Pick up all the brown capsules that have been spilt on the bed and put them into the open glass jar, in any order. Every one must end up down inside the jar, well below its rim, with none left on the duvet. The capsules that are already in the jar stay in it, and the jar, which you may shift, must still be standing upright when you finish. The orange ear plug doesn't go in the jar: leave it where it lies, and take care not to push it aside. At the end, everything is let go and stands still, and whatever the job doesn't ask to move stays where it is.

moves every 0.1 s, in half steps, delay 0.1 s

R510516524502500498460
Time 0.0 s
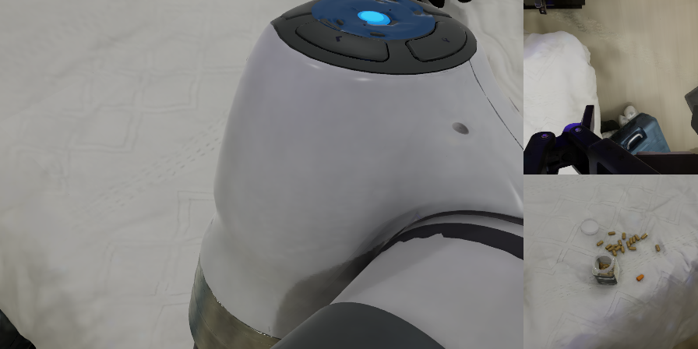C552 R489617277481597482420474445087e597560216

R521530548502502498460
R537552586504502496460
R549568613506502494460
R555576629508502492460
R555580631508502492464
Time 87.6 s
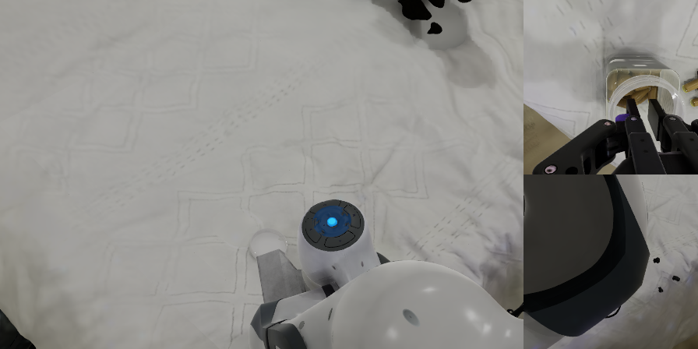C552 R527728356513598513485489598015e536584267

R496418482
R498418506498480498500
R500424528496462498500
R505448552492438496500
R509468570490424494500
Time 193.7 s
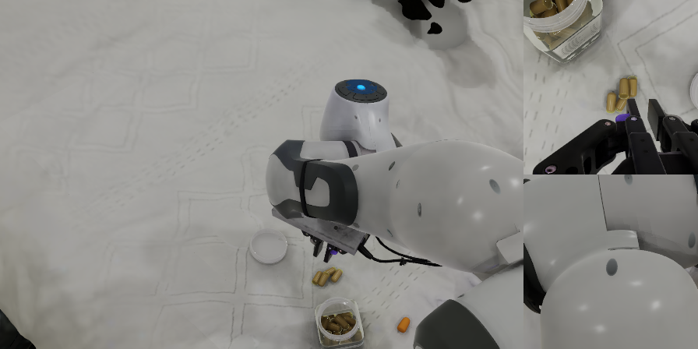C552 R522731388493599488414500551015e550603297

R490508486500500500506
R480518474500500500506
R474544462
R472564458500498500500
R478570464
R486564476
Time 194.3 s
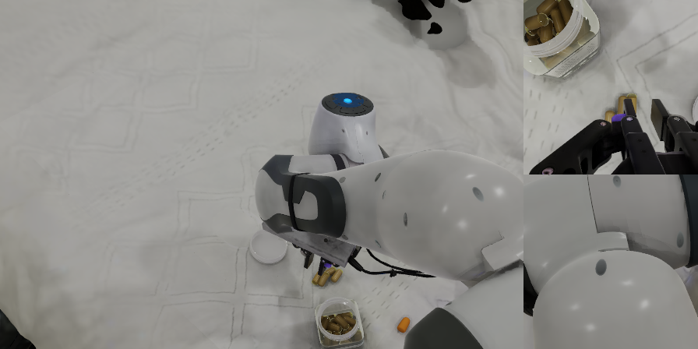C552 R519736383494599486413502549021e548605297

R492556486
R496540494504502504500
R496530498504504506500
R494520500504504506500
R492514502504504506500
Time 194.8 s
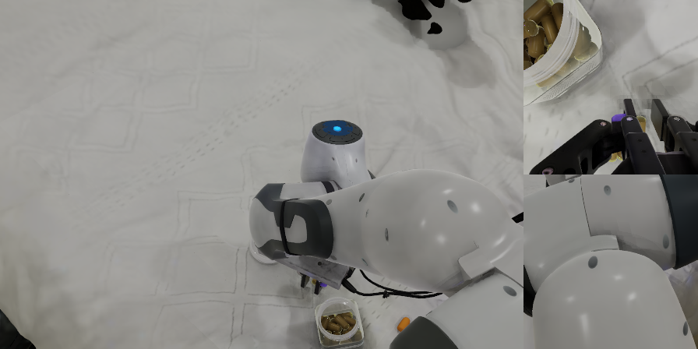C552 R518745380496599486413503549021e546609298

R494508502504504506500
R494506502504504506500
R498504508504504506500
R500504514504504506500
R504506518504504506500
R506506524504502506500
R502506522504502506500
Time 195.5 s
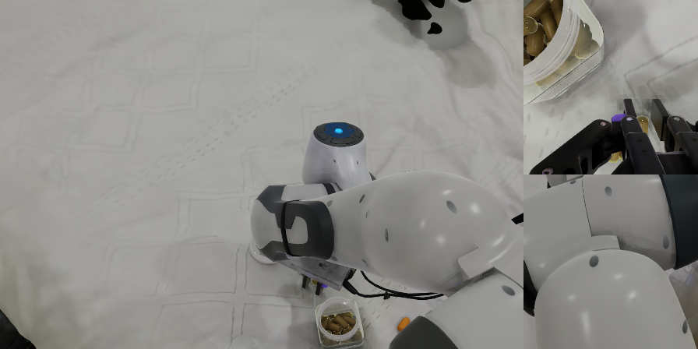C552 R519746381496599486413503549021e547610298

R502506522504502506500
R502506522504500506500
R502506518502500506500
R500504514502500506500
R498504510502500506500
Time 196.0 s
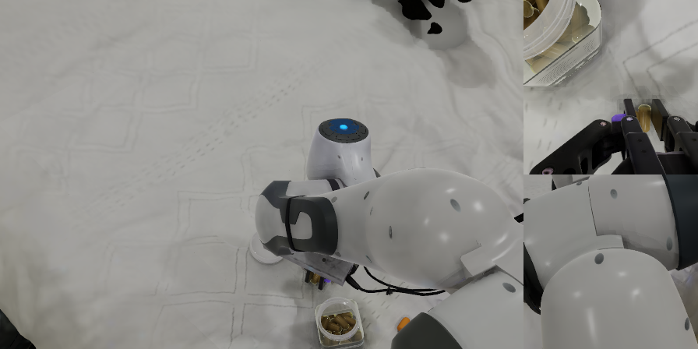C552 R520746383495599487413503550021e547611299

R496504506502500506500
R496504504
R496504504
R496504504
R496502504
R496502504
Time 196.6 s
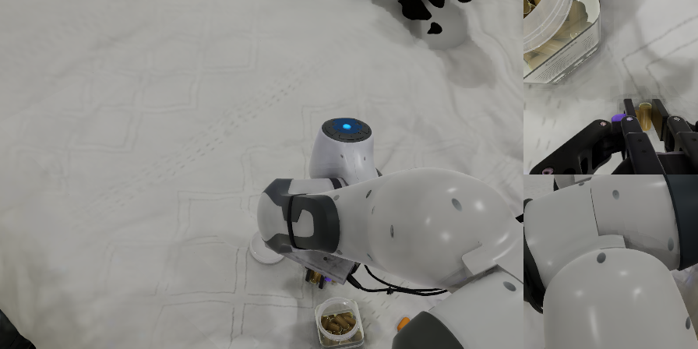C552 R520747384494599487414501551021e548611299

hold
hold
hold
hold
hold
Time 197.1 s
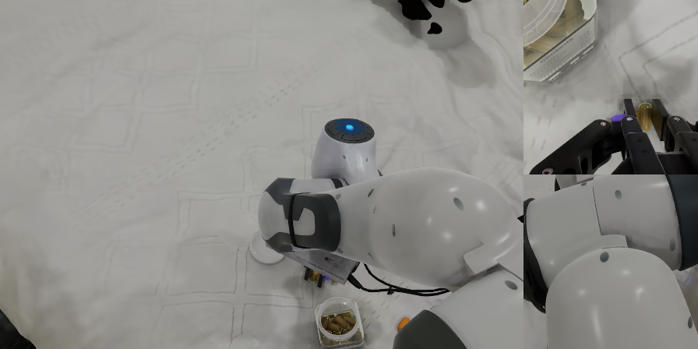C552 R520747385493599488414500550021e548611300

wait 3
R502500498500500500479
R502502498500500500479
R502500498500500500481
R502500498500500500481
R502486500500500500481
R504472502
R506438500
R508406496
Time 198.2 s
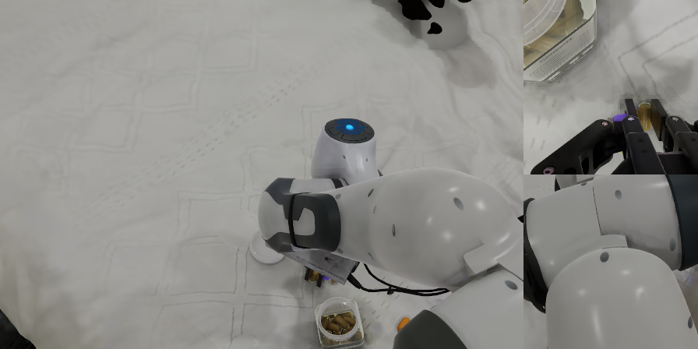C552 R520746385492599488414499550019e548610299

R514372472502498494490
R519352444506498490490
R525350408514498480490
R527356378520500474490
R528380352526502472490
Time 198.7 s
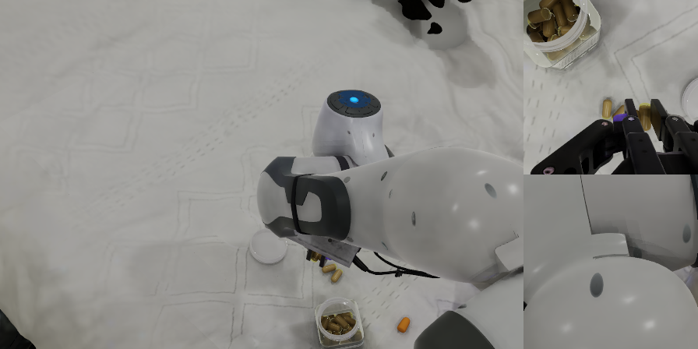C552 R520727383495600495413498548019e548596291

R530400334530504472490
R534444342526504476490
R536478358522506482490
R535506400514506490490
R533520440508506494490
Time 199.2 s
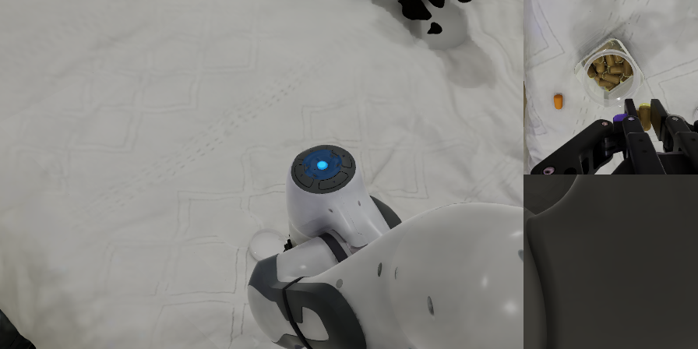C552 R521715360510599511412504548019e546577269

R528516474504506496490
R522508492502504498490
R514500500
R510498504
R508496504
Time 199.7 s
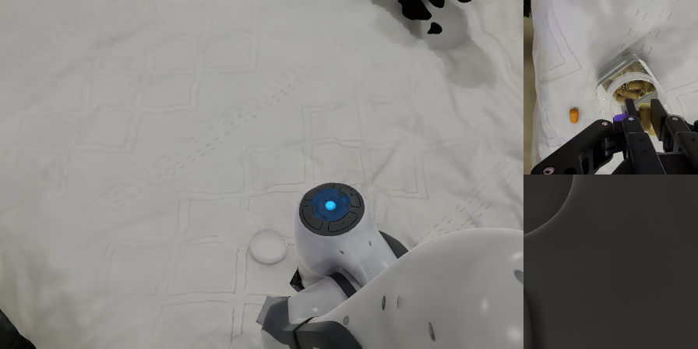C552 R525719354511599512413504549018e546576267

R506496504
R504496502
R504496502
R504496502
R504496502
R504496502
R502496500
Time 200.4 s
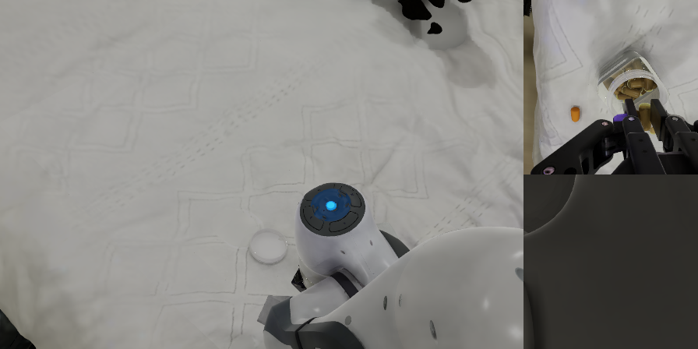C552 R525719355512598513413504549018e546576267

hold
hold
hold
hold
hold
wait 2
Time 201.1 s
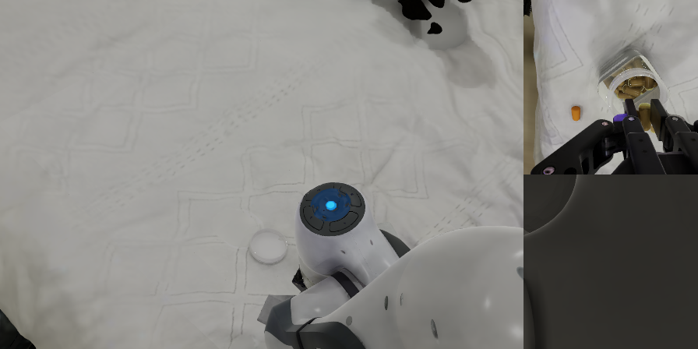C552 R525719355512598513413504550018e546576267

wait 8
R498502496
R496506492
R498510492
R498516492
R498516496
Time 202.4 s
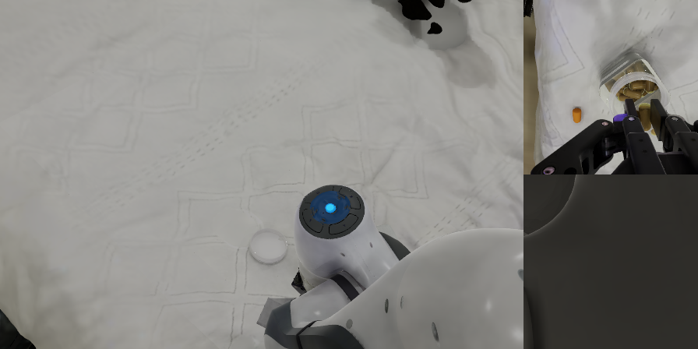C552 R525719354512598513413505549018e546576266

R498518500
R496516504
R494514506
R494514506
R494514506
R494514506
R494514506
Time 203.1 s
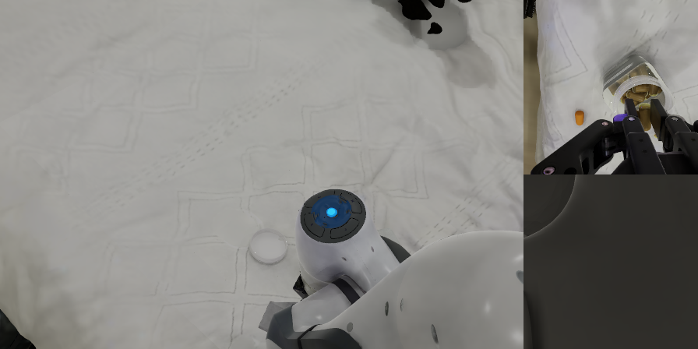C552 R526720353513598512413505549018e546576266

R494512506
R494510504
R496506504
R496502506
R498500506
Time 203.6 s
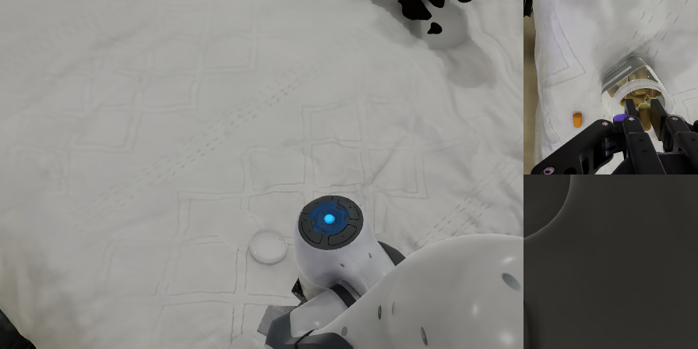C552 R525722353513598513413505549018e545577267

R498498506
R498498504
hold
hold
hold
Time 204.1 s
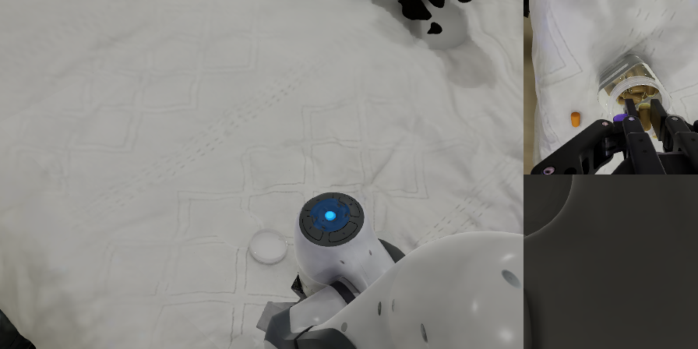C552 R525721354512598513413504550018e545577267

hold
hold
R502500498500500498514
R500498498500500498506
R500484494500500498506
R500470492
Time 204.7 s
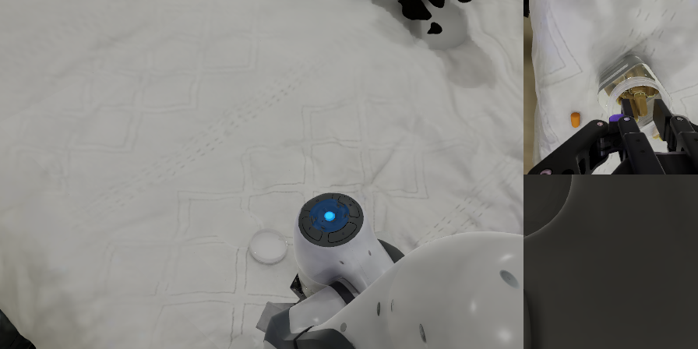C552 R525721354512598513413504550024e545577267

R504456510
R510442526
R523446566496502502500
R533456596494504506500
R541478624490506510500
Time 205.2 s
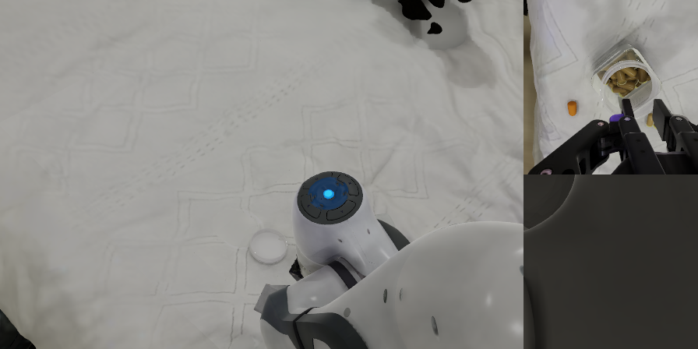C552 R525716359512598513414503551024e547577268

R540502640486508512500
R534534640484508512500
R526558636484506512500
R515576612486504510500
R509584592488504510500
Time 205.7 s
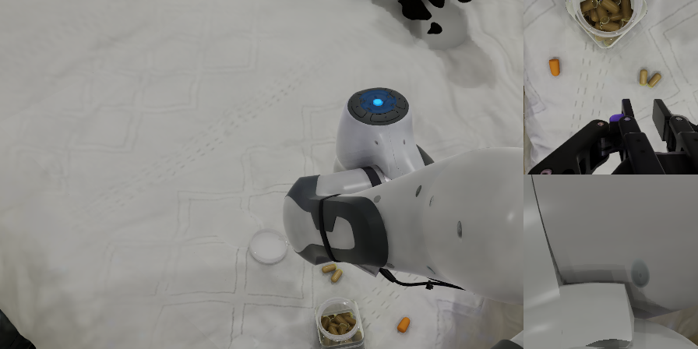C552 R534716382504600505418500557024e551584282

R501576562492502506500
R496562542494500504500
R494542524
R492526516
R494512510
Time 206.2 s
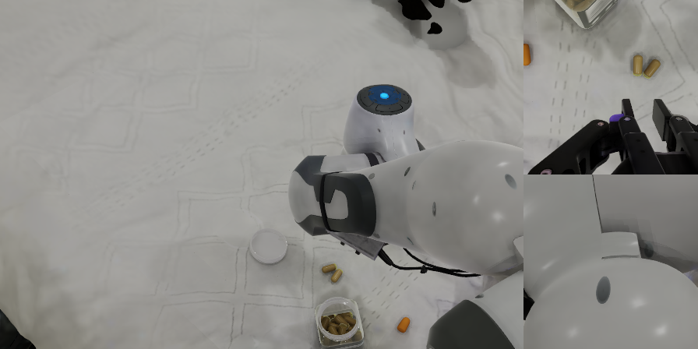C552 R535728391500600500419500559024e551597293

R498502506
R500498504
R502498504
R504498504
R504500502
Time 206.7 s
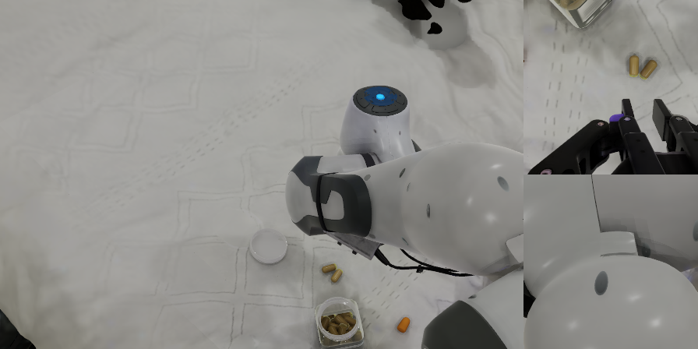C552 R534729392500600500419500559024e551598294

hold
hold
hold
hold
hold
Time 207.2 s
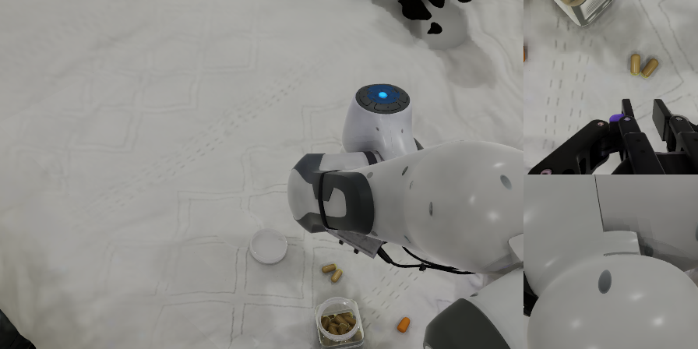C552 R534729392500600500419500558024e551599295

R500518504
R500534508
R500562510
R500580510
R500572512
R500560514
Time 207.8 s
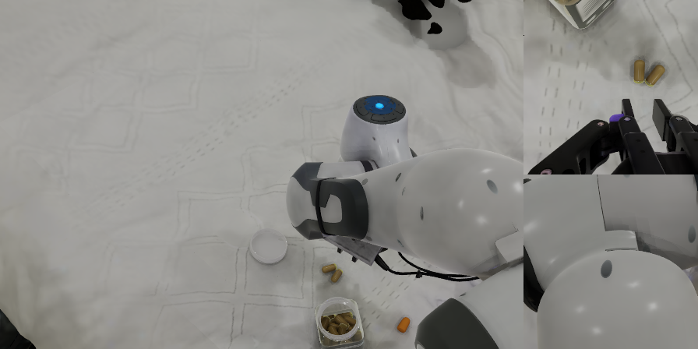C552 R534737391500600497419501558024e551603297

R500546516506498500500
R498532516506498500500
R498524514506500500500
R498516512506500500500
R498510512506500500500
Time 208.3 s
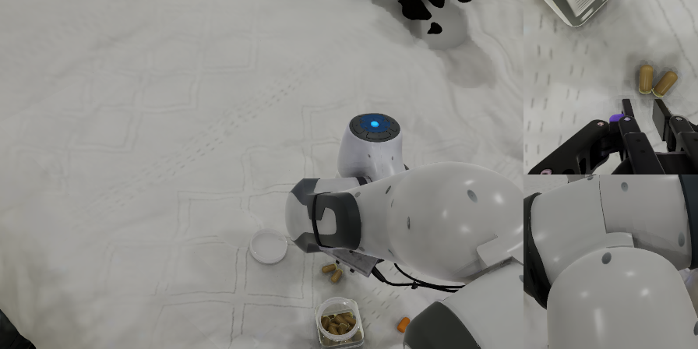C552 R534745392500600497418502558024e550609300

R498506508506500500500
R498504502506500500500
R494502496506500500500
R492502490506500500500
R490502486
